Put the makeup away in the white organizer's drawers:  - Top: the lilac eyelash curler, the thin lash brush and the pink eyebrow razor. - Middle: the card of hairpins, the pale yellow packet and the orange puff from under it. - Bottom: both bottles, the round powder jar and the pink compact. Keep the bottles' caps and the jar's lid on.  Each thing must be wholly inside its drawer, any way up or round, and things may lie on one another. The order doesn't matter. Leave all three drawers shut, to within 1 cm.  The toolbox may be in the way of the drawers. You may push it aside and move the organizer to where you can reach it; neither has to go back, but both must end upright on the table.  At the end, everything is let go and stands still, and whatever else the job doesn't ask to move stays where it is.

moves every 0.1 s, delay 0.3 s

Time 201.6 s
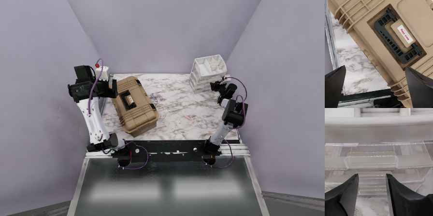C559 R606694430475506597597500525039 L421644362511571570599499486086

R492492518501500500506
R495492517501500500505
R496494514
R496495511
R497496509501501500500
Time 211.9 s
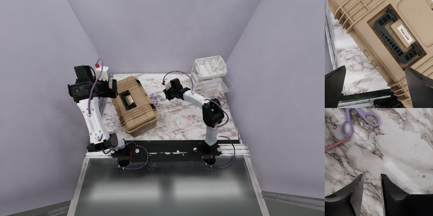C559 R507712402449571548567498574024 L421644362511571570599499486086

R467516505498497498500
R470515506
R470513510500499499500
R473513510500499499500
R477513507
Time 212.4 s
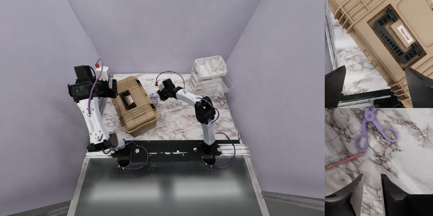C559 R494717404448574543563499578024 L421644362511571570599499486086

R481509505500499499500
R485508504
R487508504
R487509504
R487510504
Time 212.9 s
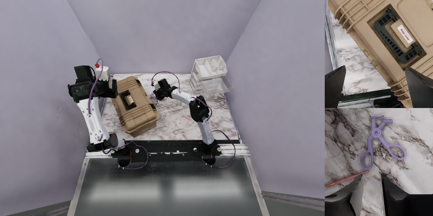C559 R488721407447574542561499579024 L421644362511571570599499486086

R487510504
R486509504
R488505504
R490503504
R491501503
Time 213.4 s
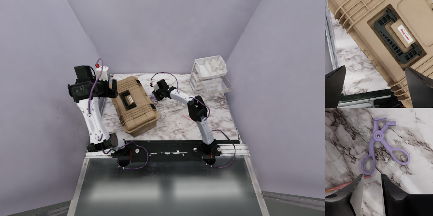C559 R485724408447574541561499580024 L421644362511571570599499486086

R492500504
R491501504
R491501504
R493501502
R496502500
hold
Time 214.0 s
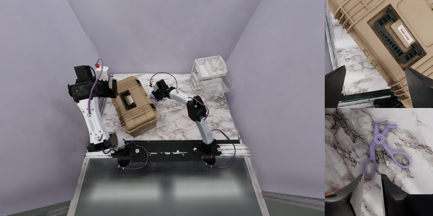C559 R484724409447574542561499579024 L421644362511571570599499486086

hold
hold
hold
hold
hold
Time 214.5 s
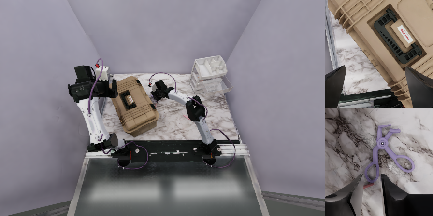C559 R482725408447574542561498579024 L421644362511571570599499486086

R503505497497500498500
R506509495494501496500
R498507504496501498500
R491506512499501500500
R488512514501500501500
R489520511
R494524504
R496522503
R499516500500500500500
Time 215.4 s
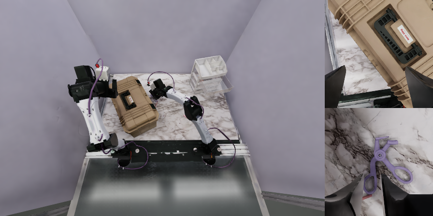C559 R479727412448574542562499579024 L421644362511571570599499486086

R502514498499500500500
R503514496498500499475
R504514495498500499475
R504514494498500498485
R505514494498500498494
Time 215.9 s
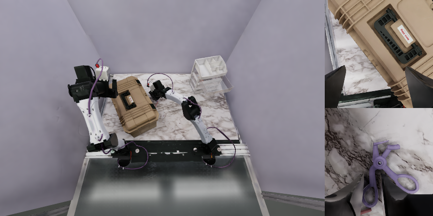C559 R478732414447574542562499579015 L421644362511571570599499486086

R505514494498500498494
R505514494498500498494
R509507490496500496494
R512501485494500495494
R514492485494500495494
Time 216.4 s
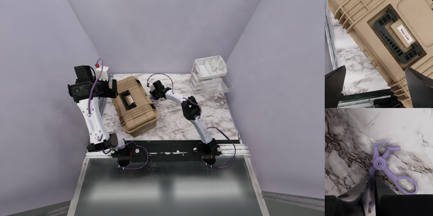C559 R477732414447573543562499579006 L421644362511571570599499486086

R515483483495499496494
R520474480495499496494
R522464477496499496494
R520455482499500498494
R515447489502500501494
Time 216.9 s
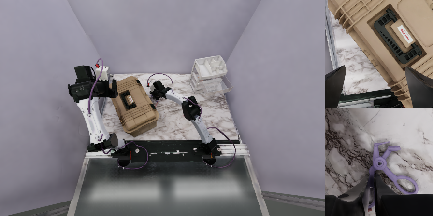C559 R479732412448575541562500579006 L421644362511571570599499486086

R510453496504500503494
R507463498504500503494
R506475499
R506481500
R505480502
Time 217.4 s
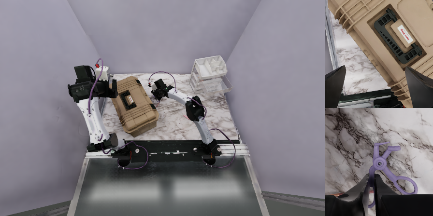C559 R483723407450577539562500579006 L421644362511571570599499486086

R504480502
R504480502
R504482502
R503488502
R502498500
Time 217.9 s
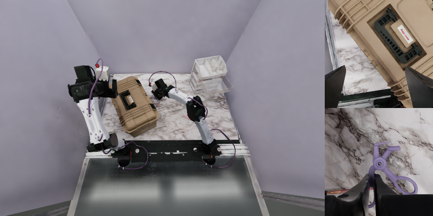C559 R484721407449577540562500579006 L421644362511571570599499486086

R501506499
R500508498
R499507498
R499506499
R499506499
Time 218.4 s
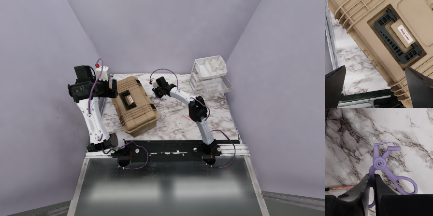C559 R485717407448575542562500578006 L421644362511571570599499486086

R499506499
R499506499
R499505500
R498505500
R498505500
R499505500
R499505500
R499504500
R499502500
hold
R499498500
R498498500
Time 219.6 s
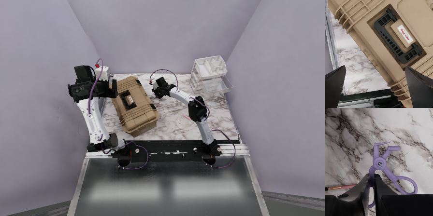C559 R485718407449576541562499578006 L421644362511571570599499486086

R498498500
R510491500501501500494
R522484500501502500494
R535478497501503500494
R545466497502505501494
R534458501504504503494
R532452502505504504494
R532457498504503503494
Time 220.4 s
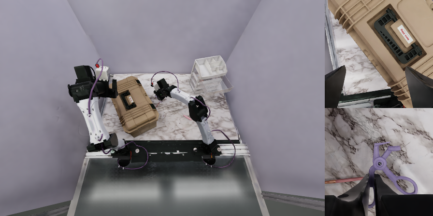C559 R493722405453580538564500577006 L421644362511571570599499486086

R540465492501503501494
R533472494
R535469495501503501494
R536468493501503501494
R542468489500504501494
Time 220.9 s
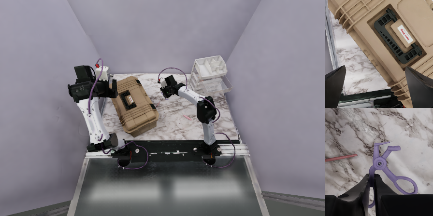C559 R504712406454577543567499574006 L421644362511571570599499486086

R534471491501503501494
R534468492502504501494
R534470490501504501494
R541470488500505500494
R534475490500505501494
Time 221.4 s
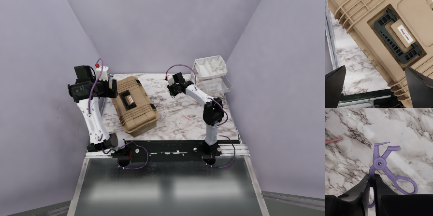C559 R517703406456577547571499570006 L421644362511571570599499486086

R535472488501505501494
R534472485501506501494
R539471482500506500494
R543468480501508501494
R544466479501508501494
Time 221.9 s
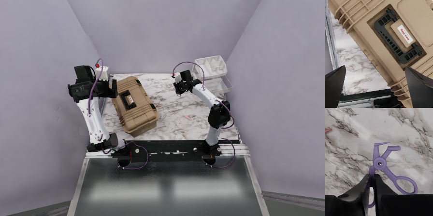C559 R529696404459577549576498565006 L421644362511571570599499486086

R543469475500508501494
R546466471500509500494
R550465467500510500494
R553462469502510501494
R553460473504510501494
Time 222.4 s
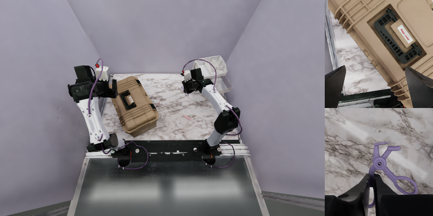C559 R545685399464575555583498556006 L421644362511571570599499486086

R549467485505510502494
R545473495505509501494
R534479501504506501494
R532480510505506501494
R532479517506506501494
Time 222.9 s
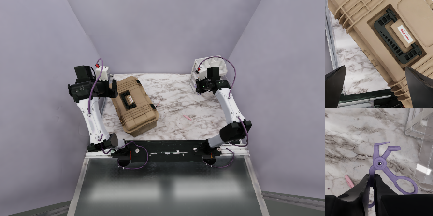C559 R563674393472572563590496544006 L421644362511571570599499486086

R534483522506507501494
R536490526505507501494
R535494529504507501494
R535493532505507501494
R524490526506505501494
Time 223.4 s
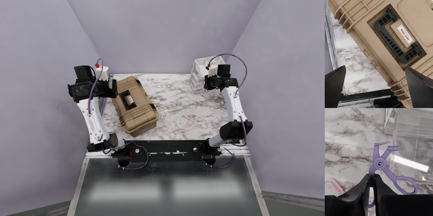C559 R579670399480570568594495533006 L421644362511571570599499486086

R524488527508505500494
R524485530510504500494
R531483538512506499494
R526485532511505499494
R522495528510504499494
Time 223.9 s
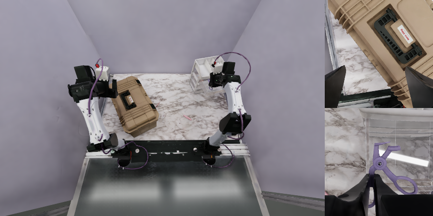C559 R589673408485570570597496526006 L421644362511571570599499486086

R518501526511503499494
R513514523510502499494
R510530518506502500494
R505528512504501500494
R503521508503501500494
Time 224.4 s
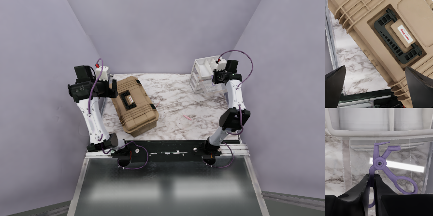C559 R596674417489564576598493520006 L421644362511571570599499486086

R502514506503501500494
R501513503502501500494
R501514501
R500512501501501501494
R501506502
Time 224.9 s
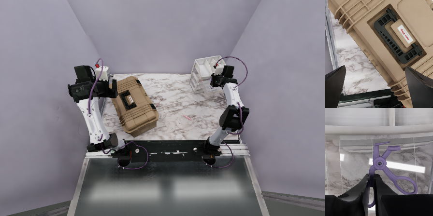C559 R597687418489566575598494520006 L421644362511571570599499486086

R500502502501501501494
R499502501
R498505499500501501494
R497508498499500501494
R497508498
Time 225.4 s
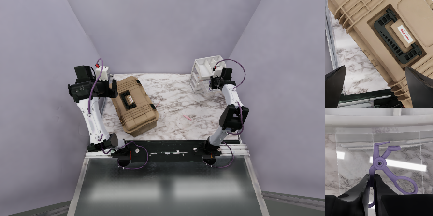C559 R597690418489566574598494520006 L421644362511571570599499486086

R498506499
R498504499
hold
R499498502
R499497502
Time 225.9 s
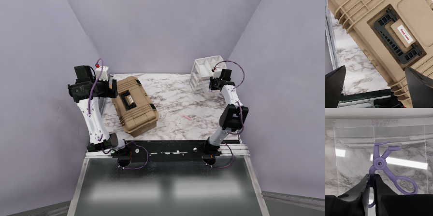C559 R596694417489568572598495520006 L421644362511571570599499486086

R499497502
R499497501
R499497501
R500497500
R500497500
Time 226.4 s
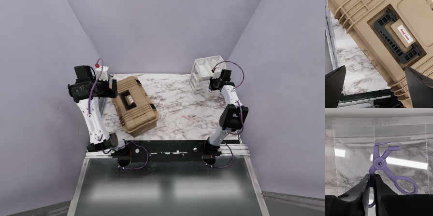C559 R596694417489568573598495520006 L421644362511571570599499486086

R499497499
R499497499
R499497499
R499497499
R500497499
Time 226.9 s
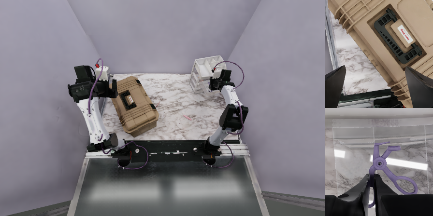C559 R596694417489567573598495520006 L421644362511571570599499486086

R500497499
R500497499
R500497499
hold
hold
hold
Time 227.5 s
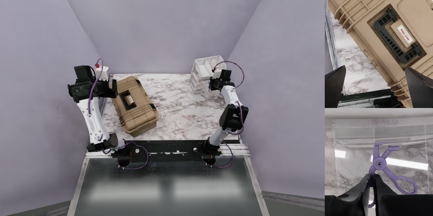C559 R596694417489567573598495519006 L421644362511571570599499486086

hold
hold
R500502500499500500514
R500501500499500500511
R500501500499500500510
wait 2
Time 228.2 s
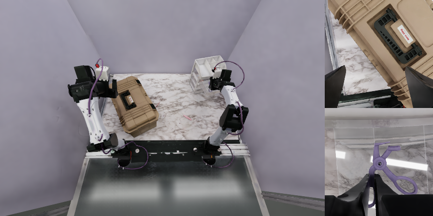C559 R596693417489567574598495519017 L421644362511571570599499486086

hold
R499497497497500500500
R499493494495500501500
R498488487492500501500
R497486483490500502500
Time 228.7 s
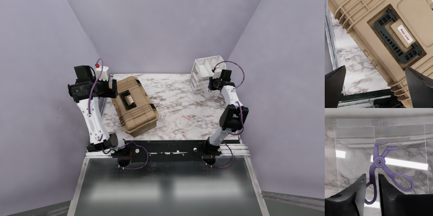C559 R596694416489568573598496519017 L421644362511571570599499486086

R498476482491501502500
R499466483492503502500
R505456495498510501500
R510453505503517501500
R496475503500519502500
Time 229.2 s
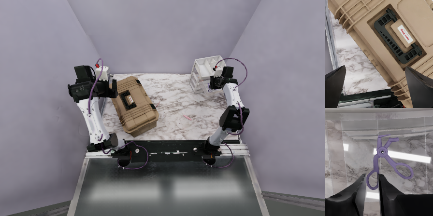C559 R596685412488573568598498520017 L421644362511571570599499486086

R479496498495518504500
R467511494492516505500
R463512493492515505500
R465511493494515504500
R466511493494515504500
